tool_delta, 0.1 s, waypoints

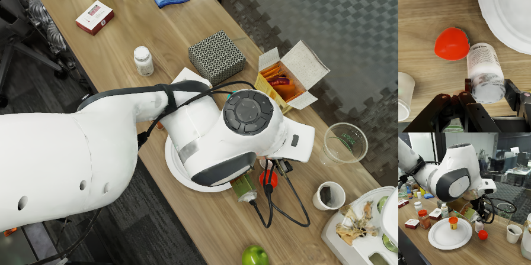R 173 755 262, 31 94 15, -45 0 89, 39. Camera 833, 0 93 38, 100 0 0

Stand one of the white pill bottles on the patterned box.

R484525466500501500461
